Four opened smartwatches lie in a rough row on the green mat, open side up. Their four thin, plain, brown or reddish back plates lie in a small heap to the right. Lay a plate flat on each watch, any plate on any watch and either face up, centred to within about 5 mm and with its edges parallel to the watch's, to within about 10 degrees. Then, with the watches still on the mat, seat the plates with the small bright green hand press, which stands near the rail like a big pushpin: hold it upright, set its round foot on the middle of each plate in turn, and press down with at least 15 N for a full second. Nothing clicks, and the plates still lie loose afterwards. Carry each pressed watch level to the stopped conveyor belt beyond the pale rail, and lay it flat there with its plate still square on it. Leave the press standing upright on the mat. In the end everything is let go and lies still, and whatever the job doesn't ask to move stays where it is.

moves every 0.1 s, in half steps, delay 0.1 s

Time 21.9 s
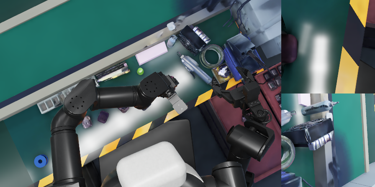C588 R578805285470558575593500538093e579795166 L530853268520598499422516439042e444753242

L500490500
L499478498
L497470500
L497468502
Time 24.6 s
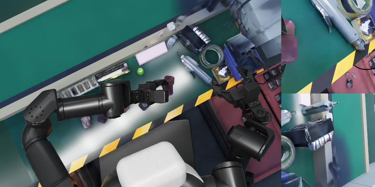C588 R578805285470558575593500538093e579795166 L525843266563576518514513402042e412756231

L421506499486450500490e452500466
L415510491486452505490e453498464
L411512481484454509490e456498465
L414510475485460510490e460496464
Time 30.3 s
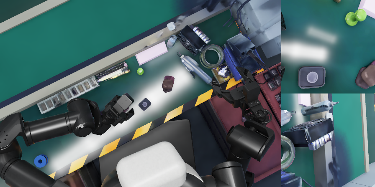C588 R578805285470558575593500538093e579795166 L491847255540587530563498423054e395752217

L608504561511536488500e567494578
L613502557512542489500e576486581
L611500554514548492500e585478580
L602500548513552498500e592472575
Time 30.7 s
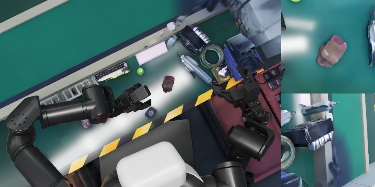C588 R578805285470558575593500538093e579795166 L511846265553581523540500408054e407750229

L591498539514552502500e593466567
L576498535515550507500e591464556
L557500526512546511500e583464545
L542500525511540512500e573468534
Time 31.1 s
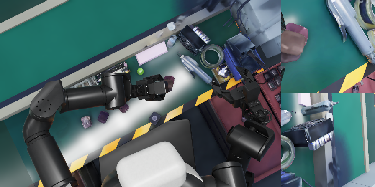C588 R578805285470558575593500538093e579795166 L527846271557582510505509401054e423744241

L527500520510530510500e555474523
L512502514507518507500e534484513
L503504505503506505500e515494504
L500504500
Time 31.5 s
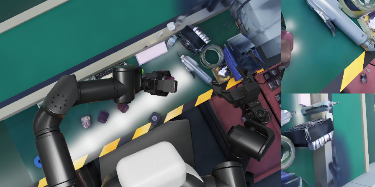C588 R578805285470558575593500538093e579795166 L530846273554584507491513401054e431740244

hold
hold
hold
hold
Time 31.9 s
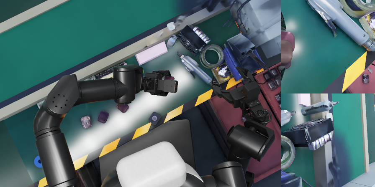C588 R578805285470558575593500538093e579795166 L530846273553584507491514401054e432740245

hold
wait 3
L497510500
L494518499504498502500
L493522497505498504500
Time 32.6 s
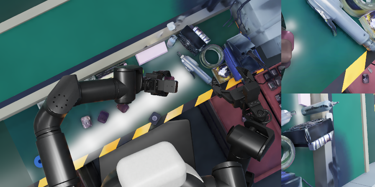C588 R578805285470558575593500538093e579795166 L530848274553584509492515401054e432741244

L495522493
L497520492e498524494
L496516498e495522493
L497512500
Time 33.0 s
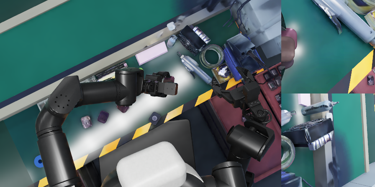C588 R578805285470558575593500538093e579795166 L530851272552585509491515402054e432743244

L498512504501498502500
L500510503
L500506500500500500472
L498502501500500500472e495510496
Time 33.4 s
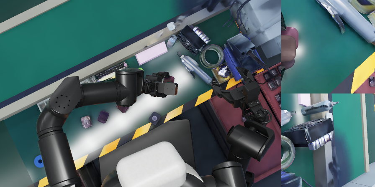C588 R578805285470558575593500538093e579795166 L530852273552585510492516402049e433745243

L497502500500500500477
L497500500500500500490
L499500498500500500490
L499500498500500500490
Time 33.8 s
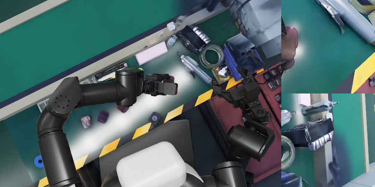C588 R578805285470558575593500538093e579795166 L530853273552585510492516402037e432746243

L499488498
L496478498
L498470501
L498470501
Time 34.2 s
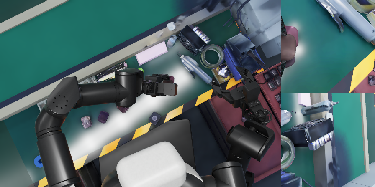C588 R578805285470558575593500538093e579795166 L529850272551585509492516402037e431744243

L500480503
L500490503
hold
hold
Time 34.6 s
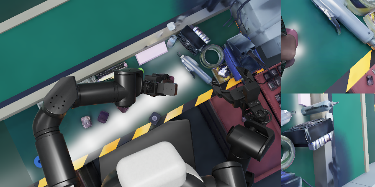C588 R578805285470558575593500538093e579795166 L529847272552585509492516402037e430743243

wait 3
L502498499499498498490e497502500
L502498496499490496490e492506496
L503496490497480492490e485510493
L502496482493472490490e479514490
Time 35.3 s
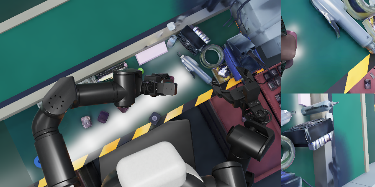C588 R578805285470558575593500538093e579795166 L529846272553584513500516401037e428744242

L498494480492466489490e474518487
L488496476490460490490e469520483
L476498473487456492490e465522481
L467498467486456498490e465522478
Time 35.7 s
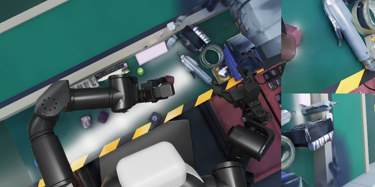C588 R578805285470558575593500538093e579795166 L526846268553581523529509405037e422747240

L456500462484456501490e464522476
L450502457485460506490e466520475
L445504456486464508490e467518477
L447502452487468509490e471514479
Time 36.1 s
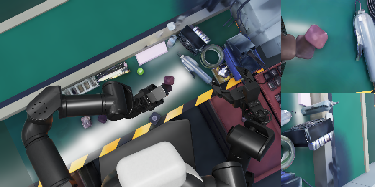C588 R578805285470558575593500538093e579795166 L514846260540587530558501419037e415751235

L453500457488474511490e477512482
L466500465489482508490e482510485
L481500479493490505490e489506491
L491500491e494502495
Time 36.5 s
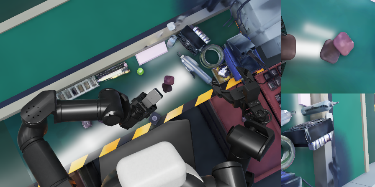C588 R578805285470558575593500538093e579795166 L508846255532590529567500426037e412752232

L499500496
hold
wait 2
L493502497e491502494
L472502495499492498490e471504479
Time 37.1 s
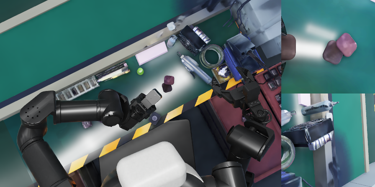C588 R578805285470558575593500538093e579795166 L507846254532590529568500426037e409753229

L445504492497484495490e446506457
L418506487497478495490e425506435
L397504482498472497490e414502416
L384500474498468497490e410496399
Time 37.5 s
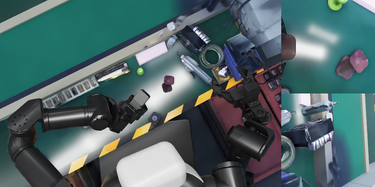C588 R578805285470558575593500538093e579795166 L490847252529590532578497438037e396753217

L379498467499468498490e413486390
L379494463498470501490e425476389
L388488461500472503490e437468395
L401484467501476504490e452466407
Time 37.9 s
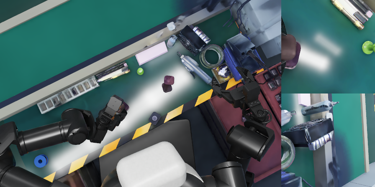C588 R578805285470558575593500538093e579795166 L469845246522590537588497453037e384750200

L423486471501482504490e467470428
L454492483502490503490e482480457
L483496493e493492483
hold
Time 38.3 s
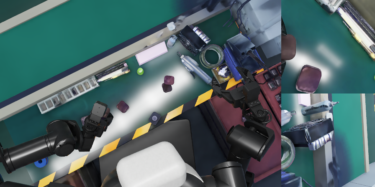C588 R578805285470558575593500538093e579795166 L458843242517590539592500460037e378745189

hold
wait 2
L496510491
L493518483
L493524476
